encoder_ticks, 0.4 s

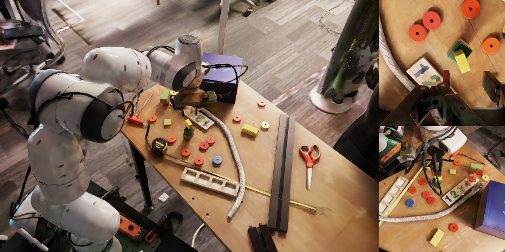R joints 9 6 -5 -124 1 130 -41, 552 31 142, 0 -1 -100, -68 74 -1, 42. Camera -150 -483 1135, 51 37 -78, 59 -81 0
2146,2111,1987,642,2059,3523,1587,42

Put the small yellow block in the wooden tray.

2141,2134,1992,622,2068,3562,1340,42
